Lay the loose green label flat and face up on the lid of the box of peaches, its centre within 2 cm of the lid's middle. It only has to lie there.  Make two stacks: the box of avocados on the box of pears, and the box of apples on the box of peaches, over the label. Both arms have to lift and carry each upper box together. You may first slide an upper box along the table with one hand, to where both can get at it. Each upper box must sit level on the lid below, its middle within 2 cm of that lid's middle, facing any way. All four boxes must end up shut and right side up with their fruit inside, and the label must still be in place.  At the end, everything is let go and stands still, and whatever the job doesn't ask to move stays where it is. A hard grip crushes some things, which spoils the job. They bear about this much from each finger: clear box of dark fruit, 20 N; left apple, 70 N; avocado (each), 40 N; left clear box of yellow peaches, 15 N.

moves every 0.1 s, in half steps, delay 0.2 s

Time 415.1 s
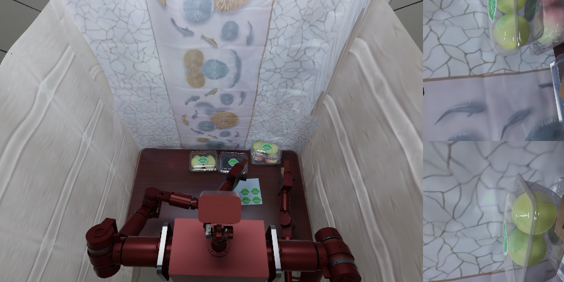C557 R595793406517500599500600500073e581801263 L541787403556525579486597479073e429768356

Le504492506
hold
hold
hold
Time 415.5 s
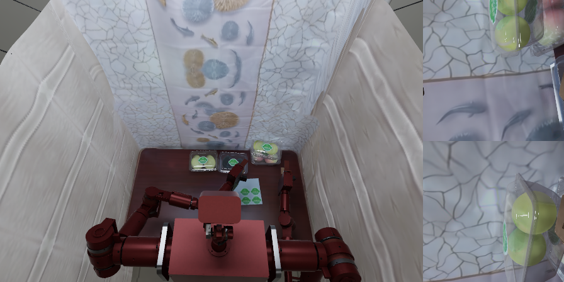C557 R595793406517500599500600500073e581801263 L541786403556525579486597479073e428768356

L491508504500496500500e497506496
L466532518501490498500e484528483
L434566529501482494500e465554467
L407596529503478495500e451570450
L393614515503478499500e444576438
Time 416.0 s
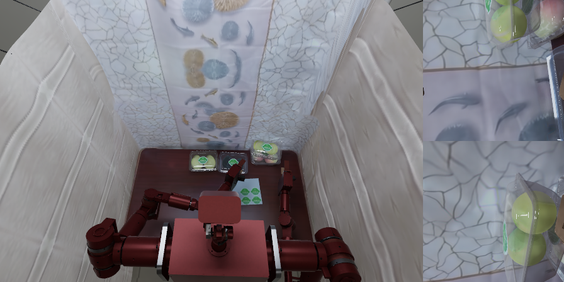C557 R595793406517500599500600500073e581801263 L531796407550523584491597479073e423776350

L391620498502480501500e444572429
L399614482504484502500e449562429
L419594474503490504500e458546441
L450558479503494504500e473526461
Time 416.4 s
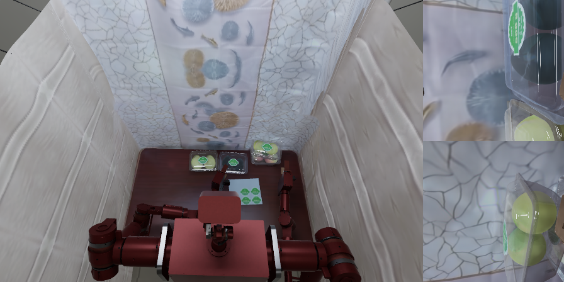C557 R595793406517500599500600500073e581801263 L512816407539521590494598480073e415787340

L480522490e492510485
L497504496
hold
hold
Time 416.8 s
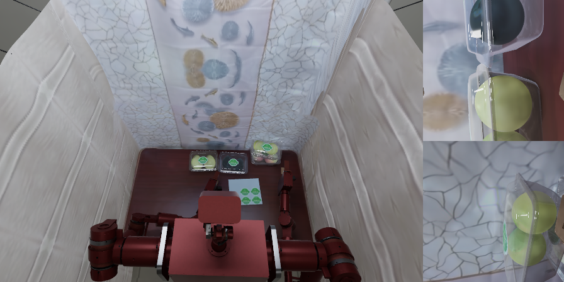C557 R595793406517500599500600500073e581801263 L505824405536520591493598481073e410791334

hold
R496504500e496500500
R484520501495498502500e489498499
R467542503491498500500e478494500
R449558503488498501500e470492501
R432566501487498500500e462488501
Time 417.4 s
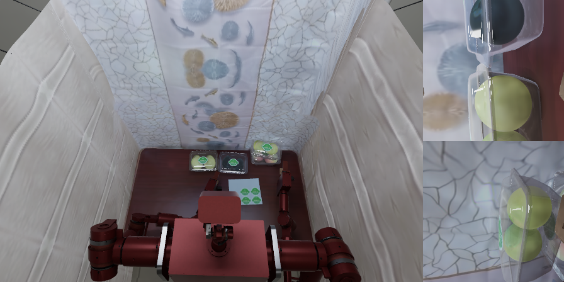C557 R592797407516503599500600497073e578800263 L505824405536520591493598481073e410791334

R420568499486496502500e457486501
R409570498486492502500e457484501
R402564495488492501500e459484501
R399556491489490499500e456482502
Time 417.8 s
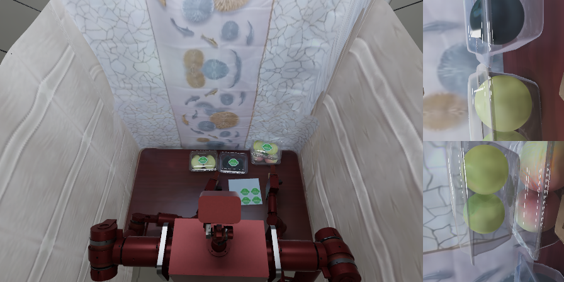C557 R575812407512513598498599487073e571797263 L505824405536520591493598481073e410791334

R403546491490490502500e461482502
R416534493492490498500e469486504
R434524493496492500500e479490503
R460514495e486494502
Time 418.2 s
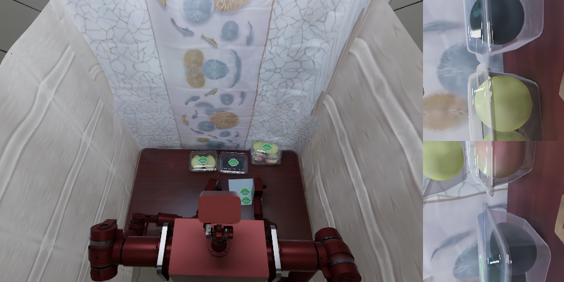C557 R555823405505521598500598479073e563794263 L505824405536520591493598481073e410791334

R483504498e493496501
hold
hold
hold
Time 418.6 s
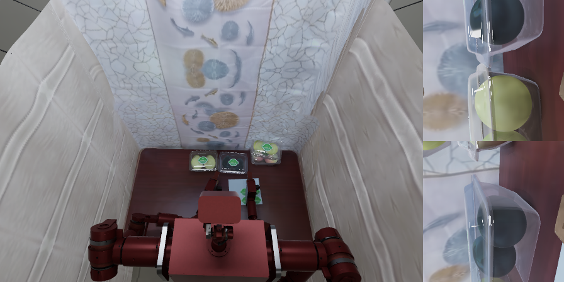C557 R550824404503521598500598479073e561793264 L505824405536520591493598481073e410791334

hold
R505498512499498502495 L504502506500500500495
R509494522499498502495 L505502512500500500495
R509494527500498500490 L506500514500500500490
R509496522500498500490 L507500513498500499490
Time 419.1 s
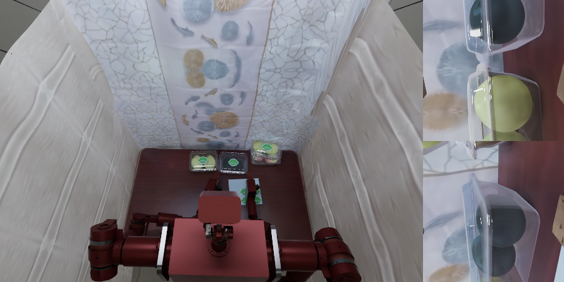C557 R550824406502522597500598478069e562794265 L505824406535520591493598481069e411791334

R506498523500498500490 L505500512500500500490
R504500527500500500493 L505500512500500500493
R503500529 L507500513
R503500529 L507500513
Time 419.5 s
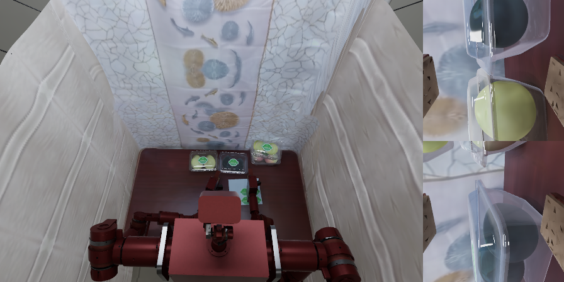C557 R552823412502522598500598478055e563796271 L507824408536520591493598481055e413790335

R503500529 L507500513
R503500529 L507500513
R505500530 L507500513499498502500
R505500530 L504500513
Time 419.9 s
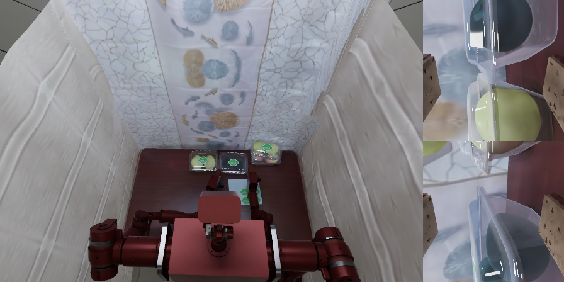C557 R553823417502522598500598478054e563797276 L508824411536520591493598481054e414789336

R492504521 L507500517
R479506514 L510500521
R482504509 L508498515
R492500503500500500495 L504498506500500500495
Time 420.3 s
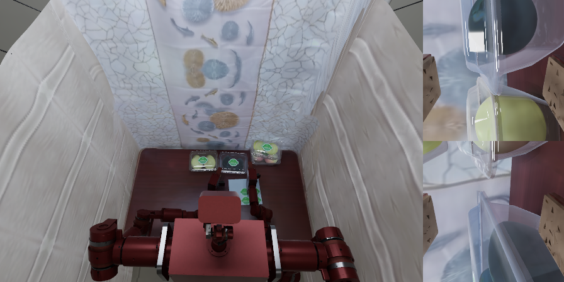C557 R551825422502522597499598478054e562797280 L510825415535521591493598480054e417789337

R499498502500500500495 L502500501500500500495
R500500500500500500490 L500500500500500500490
R500500500500500500490 L500500500500500500490
R500500500500500500490 L500500500500500500490
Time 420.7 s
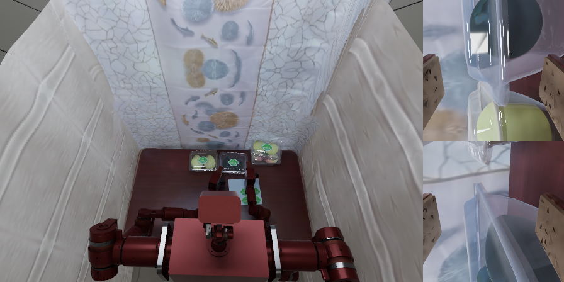C557 R550825422502522598500598478045e561796281 L510824415534521591493598480045e417788338

R500500500500500500490 L500500500500500500490
R500500500500500500490 L500500500500500500490
R500500500500500500490 L500500500500500500490
R500500500500500500490 L500500500500500500490
